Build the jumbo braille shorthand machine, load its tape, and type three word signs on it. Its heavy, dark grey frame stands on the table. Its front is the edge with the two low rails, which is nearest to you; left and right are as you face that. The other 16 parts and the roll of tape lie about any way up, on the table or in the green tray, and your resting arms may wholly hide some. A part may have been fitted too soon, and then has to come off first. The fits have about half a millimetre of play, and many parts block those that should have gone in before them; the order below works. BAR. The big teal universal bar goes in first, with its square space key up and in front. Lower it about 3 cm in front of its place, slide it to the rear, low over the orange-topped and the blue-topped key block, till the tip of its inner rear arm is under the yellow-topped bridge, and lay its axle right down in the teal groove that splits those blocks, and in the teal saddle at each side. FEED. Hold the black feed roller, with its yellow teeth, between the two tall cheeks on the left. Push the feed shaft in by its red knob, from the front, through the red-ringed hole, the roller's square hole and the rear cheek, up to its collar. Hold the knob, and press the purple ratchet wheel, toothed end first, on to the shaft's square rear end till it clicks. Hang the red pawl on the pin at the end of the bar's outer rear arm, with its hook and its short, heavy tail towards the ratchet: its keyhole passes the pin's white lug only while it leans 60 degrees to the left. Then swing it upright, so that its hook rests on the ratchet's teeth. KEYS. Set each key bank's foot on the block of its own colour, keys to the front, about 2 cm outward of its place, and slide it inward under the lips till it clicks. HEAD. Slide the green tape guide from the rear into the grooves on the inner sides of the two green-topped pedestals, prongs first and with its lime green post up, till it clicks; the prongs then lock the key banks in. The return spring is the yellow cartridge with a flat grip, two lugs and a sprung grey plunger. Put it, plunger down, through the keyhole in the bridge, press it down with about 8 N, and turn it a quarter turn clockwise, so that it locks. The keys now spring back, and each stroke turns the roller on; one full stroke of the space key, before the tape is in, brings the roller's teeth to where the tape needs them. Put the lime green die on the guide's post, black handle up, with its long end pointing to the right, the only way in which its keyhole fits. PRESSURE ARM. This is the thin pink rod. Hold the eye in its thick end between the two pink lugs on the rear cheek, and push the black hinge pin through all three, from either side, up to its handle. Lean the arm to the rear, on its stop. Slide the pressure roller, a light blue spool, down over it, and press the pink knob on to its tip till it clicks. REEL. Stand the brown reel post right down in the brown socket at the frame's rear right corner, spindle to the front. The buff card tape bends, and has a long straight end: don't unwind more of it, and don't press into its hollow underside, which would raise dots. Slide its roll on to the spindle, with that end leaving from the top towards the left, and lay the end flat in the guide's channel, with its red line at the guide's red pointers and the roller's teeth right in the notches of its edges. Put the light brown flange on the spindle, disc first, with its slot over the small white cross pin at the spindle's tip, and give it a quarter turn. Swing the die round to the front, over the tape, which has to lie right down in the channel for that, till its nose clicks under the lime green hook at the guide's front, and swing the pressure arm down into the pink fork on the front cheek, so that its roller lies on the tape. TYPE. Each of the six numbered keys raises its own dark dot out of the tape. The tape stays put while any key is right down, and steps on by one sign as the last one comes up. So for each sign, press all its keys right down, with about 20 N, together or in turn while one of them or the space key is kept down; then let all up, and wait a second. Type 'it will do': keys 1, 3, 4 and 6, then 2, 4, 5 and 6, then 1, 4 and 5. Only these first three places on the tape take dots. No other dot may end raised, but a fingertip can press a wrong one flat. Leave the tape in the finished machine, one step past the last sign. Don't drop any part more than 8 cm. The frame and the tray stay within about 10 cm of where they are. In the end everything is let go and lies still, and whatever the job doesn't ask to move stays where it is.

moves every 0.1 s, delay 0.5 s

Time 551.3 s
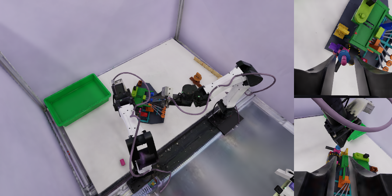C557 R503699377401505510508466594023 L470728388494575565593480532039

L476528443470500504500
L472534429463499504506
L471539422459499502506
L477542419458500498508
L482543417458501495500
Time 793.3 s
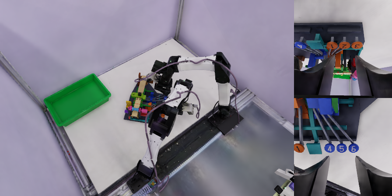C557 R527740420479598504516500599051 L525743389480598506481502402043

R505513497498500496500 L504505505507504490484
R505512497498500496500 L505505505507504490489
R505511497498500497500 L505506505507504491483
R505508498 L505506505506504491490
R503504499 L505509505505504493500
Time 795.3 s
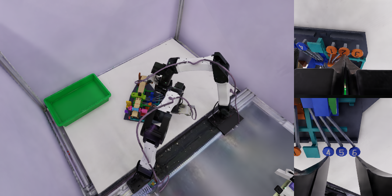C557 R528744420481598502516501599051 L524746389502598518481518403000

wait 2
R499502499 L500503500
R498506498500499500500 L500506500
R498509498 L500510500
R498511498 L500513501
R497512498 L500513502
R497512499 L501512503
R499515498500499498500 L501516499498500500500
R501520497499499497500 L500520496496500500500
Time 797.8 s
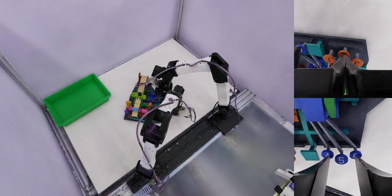C557 R529750419482598501516502599051 L525752389504598520481520404000

R500510500498500497500 L497511494495500502500
R501511500499500497500 L497512494495500502500
R501511500499500497500 L497512494495500502500
R501511500499500497500 L497512494495500502500
R501511500499500497500 L497512494495499502500
R501511500499500497500 L497512494495499502500
R501511500499500497500 L497512494495499502500
R501511500499500497500 L497512494495500502500
R501511500499500497500 L497512494495500502500
R501511500499500497500 L497512494495500502500
R501511500499500497500 L497512494495500502500
R501511500499500497500 L497512494495499502500
R501511500499500497500 L497512494495499502500
R501511500499500497500 L497512494495499502500
R498496501499500499500 L497517491493500502500
R494480502500500502500 L497521489492499502500
R494469501 L497520489492499502500
R495460500 L497520489492499502500
R497465500 L497520489492500502500
R500474499 L497520489492499502500
R502483498 L497520489492499502500
R502488498 L497520489492499502500
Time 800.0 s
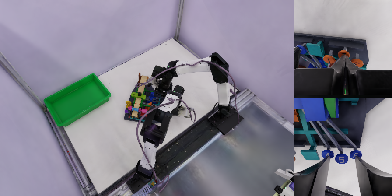C557 R528749419482598502516501599051 L525752389504598519481520404000

R501492503500500500472 L497520489492500502500
R500495508500500501472 L497520489492500502500
R500497511501500501479 L497520489492500502500
R500499512 L497520489492499502500
R499501510 L497520489492499502500
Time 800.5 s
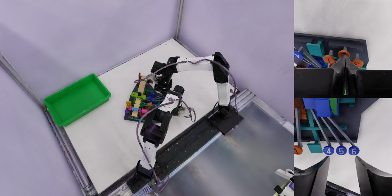C557 R527742420482598502516501599051 L525752389504598519481520404000

R498503506 L497520489492500502500
R497504504 L497520489492500502500
R498505501 L497520489492499502500
R498508501 L497520489492499502500
R499512501 L497520489492500502500
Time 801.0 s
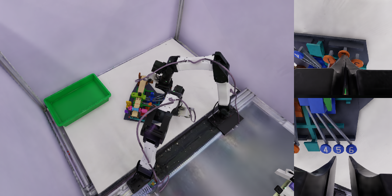C557 R528742421482598502516501599024 L525752389504598519481520404000

R499513501 L497520489492499502500
R499515501 L497520489492499502500
R498514501 L497520489492499502500
R497513501 L497520489492500502500
R500517500499500498500 L497520489492500502500
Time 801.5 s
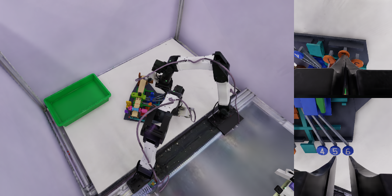C557 R528743423481598503516501599024 L525752389504598519481520404000

R503521499498500496500 L497520489492499502500
R506526498497500494500 L497520489492499502500
R508530497497500493500 L497520489492500502500
R510530496497500492500 L497520489492500502500
R511529496497500492500 L497520489492499502500
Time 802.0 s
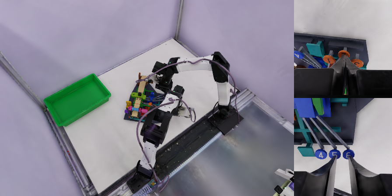C557 R528746423480598503516500599024 L525752389504598519481520404000

R511529496495500493500 L497520489492499502500
R511528497493500493500 L497520489492499502500
R511528497493500493500 L497520489492500502500
R510528495494499493500 L497520489492499502500
R510528493498499492500 L497520489492500502500
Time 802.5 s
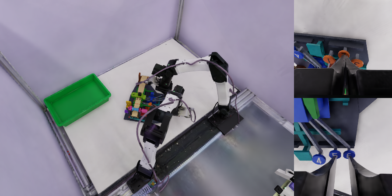C557 R529751423483599502516501599024 L525752389504598519481520404000

R509527491502499491500 L497520489492500502500
R509527492502499491500 L497520489492499502500
R510527494502500491500 L497520489492499502500
R510527495498500492500 L497520489492500502500
R511528497495501493500 L497520489492500502500
R505519498496500496500 L497516492493500502500
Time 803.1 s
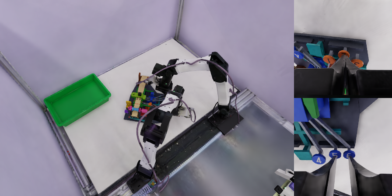C557 R529751423482598500516503599024 L525752389504598519481520404000

R501511500498501498500 L497512494495500502500
R500511498 L497512494495500502500
R500511499 L498512495495500502500
R501511499 L497512494495500502500
R501511499 L497512494495500502500
R501511499 L497512494495500502500
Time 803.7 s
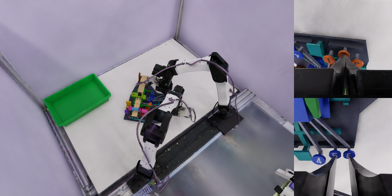C557 R529751422483599502515500599024 L525752389504598519481520404000

R501511499 L497512494495500502500
R501511500 L497512494495500502500
R501511500 L497512494495500502500
R501511500 L497512494495500502500
R500511499 L497512494495500502500
R500511499 L497512494495500502500
R501511499 L497512494495500502500
R501511499 L497512494495500502500
R497496500499500500500 L498497498497500502500
R493480500500500502500 L500482502500500502500
R494469501 L500470502
R495460501 L500460503
R497466500 L499465502
R500474499 L500471503
R503488498 L500483503
R503497498 L501490505504500500500
R501497499 L502489508505500499500
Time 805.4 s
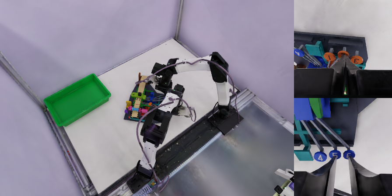C557 R528747423482598502515500599024 L525750388503598517481518404000

R500497499 L502489508505500499500
R500496499 L502489508505500500500
R499496499 L502489508505500500500
R500496499 L502489508505500500500
R499496499 L501489508505500500500
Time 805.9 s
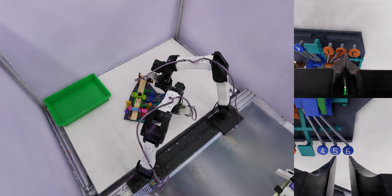C557 R528743423482598502515501599024 L524746387502599514480514403000

R500496499 L501489508505500500500
R499496499 L501490508505499500500
R499497500 L501490508505499500500
L501491506504499499500
L500493504
L500497501
hold
L500502499
L500502499
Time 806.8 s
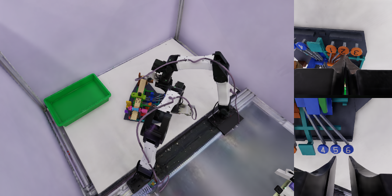C557 R528742423481598502515501599024 L524745389502599517480517403000

L500502499
L500502499
L500502499
L500502499
L500502499
L500502499
L500502499
L501498500500501500500
L501493500
L500493502500507503500
L499494503500512505500
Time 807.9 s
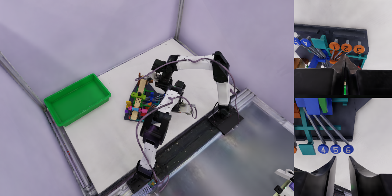C557 R528742423481598502516501599024 L525743390503598519481519404000

L498497503499517508500
L497501503498521511500
L498502503498523512500
L498504504497524513500
L498508503496524513500
L498510503495524513500
R500496499 L498511503495524513500
R499493498 L499511502495524513500
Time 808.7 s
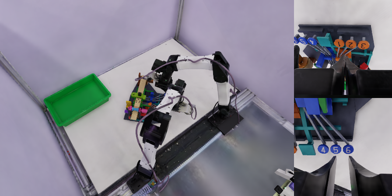C557 R528742423481598502516501599024 L525740392501598521470521407000

R498494492 L500511502495523512500
R498496486 L500511502495522512500
R499500482 L500511501495520511500
R500502481 L499512501495519511500
R502505485 L499513500495517510500
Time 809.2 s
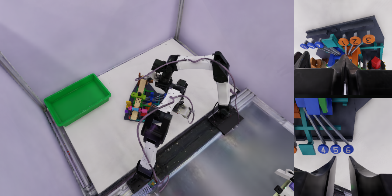C557 R528741423481598502516501599024 L525740394497598521447516417000

R504508489 L499514499495515510500
R505511494 L499516498495511508500
R504511497 L499518497495509507500
R503507500 L498516497495506506500
R502505500 L498515497496505505500
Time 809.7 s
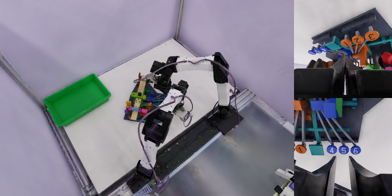C557 R525740418480598502515501599024 L526741396493598521430510429000

R502503500 L498514496496504504500
R503503500 L498513496496504504500
R504503500 L498513496496504504500
R504503500 L498513496496504504500
R503502500 L498512496496503504500
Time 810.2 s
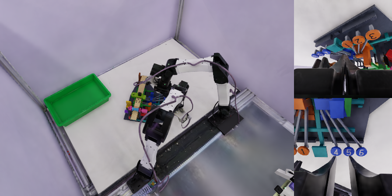C557 R526743416481598501516502599024 L527743397491597520425506435000

L498510496497502503500
R500498501 L498506496498501502500
R500498501 L498502497
R501498501
hold
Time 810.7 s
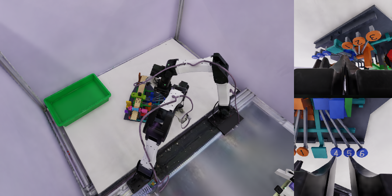C557 R526744416482598501516502599024 L527744397490598519423505436000

hold
hold
hold
R500504502 L500502500
R501508503 L500506500
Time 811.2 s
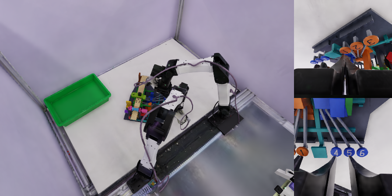C557 R526744416481598502516501599024 L526746396488598517422501437000

R501511503 L500509500
R501513503 L500512500
R499512503 L501512502
R498511503 L502511503
R501515503500501498500 L501515501499500499500
R504520502499501496500 L500519497497500499500
R507526501498501495500 L500525493495500499500
R509533499498501493500 L501531489492500499500
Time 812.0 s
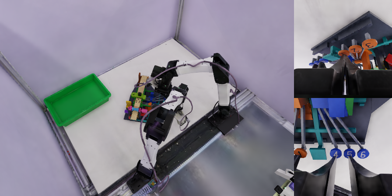C557 R527746416481598502516501599024 L526748395487598517422500437000

R513539498497500491500 L502535485490500498500
R517544497496500488500 L502539481487500498500
R517542498494500489500 L501537481487500498500
R516539499493500489500 L501534482488500498500
R516536498493500489500 L501532482488500498500
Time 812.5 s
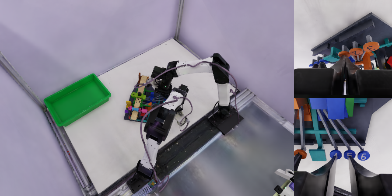C557 R527747416481598502516501599024 L526749396487597518422501438000

R515534497493500489500 L501530483489500497500
R515533495497500489500 L501529483489500497500
R515532493501499488500 L501529483489500497500
R515532494501499488500 L501528483489500497500
R515531495500500489500 L501528483489500497500
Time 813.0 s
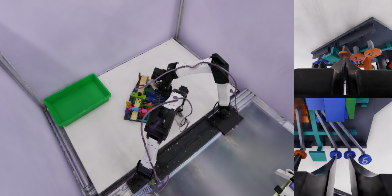C557 R527750415481598502516501599024 L526752396487597518422501438000

R515532497496500489500 L501528483488500497500
R516532498494500490500 L501528482488500498500
R509521500495500494500 L501519489492500498500
R503511502496500497500 L501510495496500498500
R503511501497500497500 L501510495496500498500
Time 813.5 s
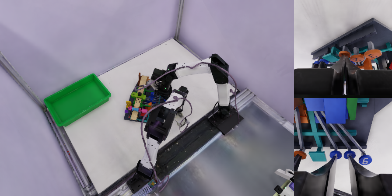C557 R527750415482598504516499599024 L526753396487597518422501438000

R503512500497500497500 L501511494495500498500
R503512501497500497500 L501511494495500498500
R503512501497500497500 L501511494495500498500
R503512501497500497500 L501511495495499498500
R503512501497500497500 L501511494495500498500
R503512501497500497500 L501511494495500498500
R503512501497500497500 L501511494495500498500
R503512501497500496500 L501511495495500498500
R503512501497500497500 L501511494495500498500
R503512501497500497500 L501511495495500498500
R503512501497500497500 L501511494495500498500
R503512501497500496500 L501511494495500498500
R500497502498500499500 L502495498498500498500
R496481503499500501500 L502480502501500499500
R497470502 L502469502
R497461502 L502460501
R499467502 L501464501
R502477501 L500470500
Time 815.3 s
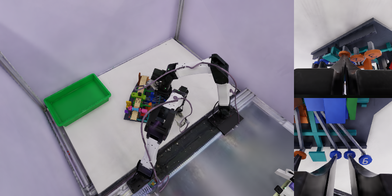C557 R527750415482598504516499599024 L526753396487597518421501438000

R505493500 L499483498
R504504499497500498500 L500491499
R502504500 L501491501502499497500
R502504500 L501491501502499497500
R502504500 L500491500502499497500
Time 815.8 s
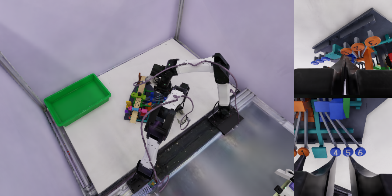C557 R525742416480598504516499599024 L527747397486597518422500438000

R502504500 L501491500502499497500
R501503500 L501491500502499497500
R501503500 L501491500502499497500
R501503500 L501492500
R501503500 L501495500
R501503500
R501503500 L500503499
R501503500 L500503499
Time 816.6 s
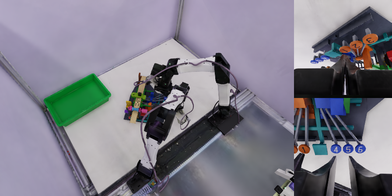C557 R526741416481598504516499599024 L526745396486597517421499438000

R501503500 L499503499
R501502500 L499503499
R501502500 L499502499
R500502500 L499502500
R500502500
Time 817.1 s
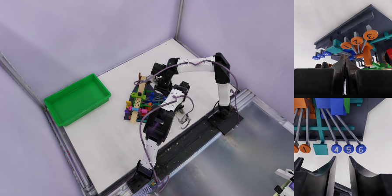C557 R526741416480598502517501599024 L527743396488597519421502438000

R500502500
hold
hold
hold
hold
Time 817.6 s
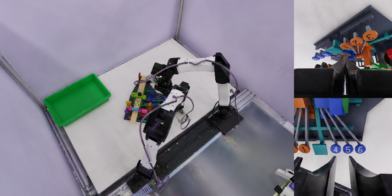C557 R526741416480598502517501599024 L527743396488598518421502438000

R499495500 L500497500
R498491500499501501500 L501492500500500499500
R490480502496504508500 L497481500503497496500
R481469504493506514500 L495470501507495493500
R473459509491509522500 L490450501513491488500
R469450513491511528500 L486433501518488484500
R469449516492512531500 L482421495521484479500
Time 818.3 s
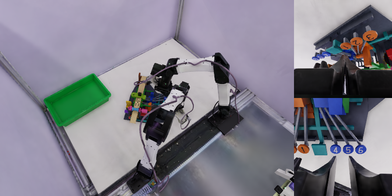C557 R527742416482598502516501599024 L527743396488598518422502438000

R467448517493511534500 L481418489523481475500
R468453518494510535504 L475424482522474468514
R471461516493508534500 L470430478522468461512
R474466514493506534508 L460449480519461457523
R474464515493505536506 L454466482516458456512
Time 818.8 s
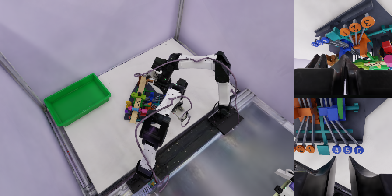C557 R524737418473596496521510597024 L525734396493597525426512434000

R476458516495503540509 L457488487511458456518
R479452518497502543505 L462501492508460457510
R484449517500500543508 L471509496506462456514
R489448517502498543505 L474511499506463456507
R494451513504496542509 L477512499506464457512
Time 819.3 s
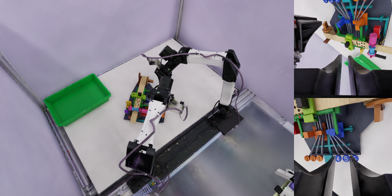C557 R517726426441581493529528592030 L508705386513583554470555422018

R500454510506494540506 L478511499507466459507
R505460505508492537511 L481509499508469462512
R509463502511492536507 L482507499509471465508
R512473498513491533512 L486504500510474467513
R515481495514491530508 L487503500510475469508
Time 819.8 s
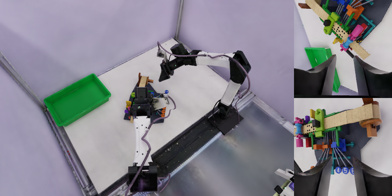C557 R517721433418557493522542588040 L491710377515576564535556425038

R517489492514492526506 L489500501510478471506
R520494490514493523500 L490498501511480474500
R517494490512494519500 L493495503511485479500
R513492491511495515500 L495494504510489484500
R505486495509495512500 L498489508509495491500
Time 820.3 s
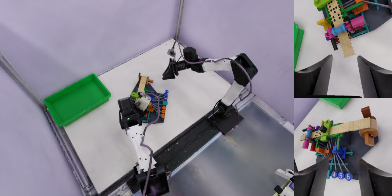C557 R523720436404525492504545589056 L479722369514569571586527457056

R502485496507497509500 L499488510509498496500
R500486497505497507500 L500488511508501499500
R500490498503498505500 L499489510508501500500
R501493498502499504500 L499489509507502501500
R501494498502499503500 L498489509507501501500
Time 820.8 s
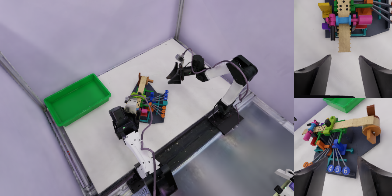C557 R530724433401510489493539592059 L476727365512563577598503482059

R501495499 L498491508506501502500
R500496499 L498493506504501502500
R500497500 L498496503
hold
hold
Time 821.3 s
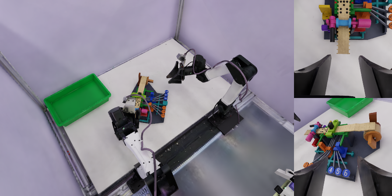C557 R531722433401505486489534593059 L477726366514560579599498484059

hold
hold
R500495500
R500489500
R494489505504504499500
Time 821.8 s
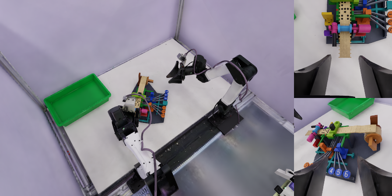C557 R531720432401503485487532594059 L476724368513556582599500484059

R488489511508508498500
R477502523518515494491
R468515531526521489491
R467525530529521486488
R470533529529520483494
R478535527526517481492
R483531525525515482495
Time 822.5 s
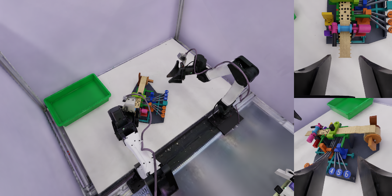C557 R530719432401504488490531595058 L476724368513556582599500484059

R487523523524513484493
R489519521523511485500
R491516518521509486494
R492513517520508486500
R492511515519507488493
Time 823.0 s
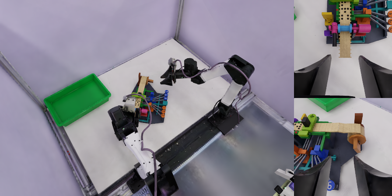C557 R520728436402518506507506600045 L476724368513556582599501483059

R492509514517506488495
R491509513516505489494
R490507513516505489500
R487505513513504492500
R486504512511503494500
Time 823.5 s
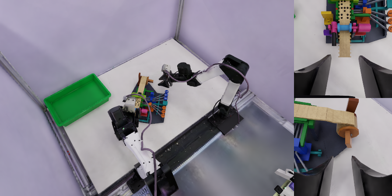C557 R517738439408533521516482597036 L476724367514557581599500483059

R485502512508502496500
R485499511506502498500
R485496508504501500500
R485495507504501500500
R488495505503500500500
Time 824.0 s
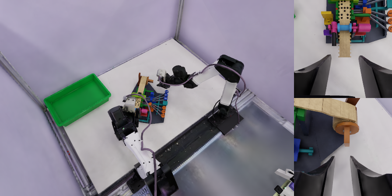C557 R514744441414540530516465592030 L476724367514557581599500483059

R489494504503500501500
R491493503503500501500
R492493503503500501500
R492493503503500501500
R492493503503500501500
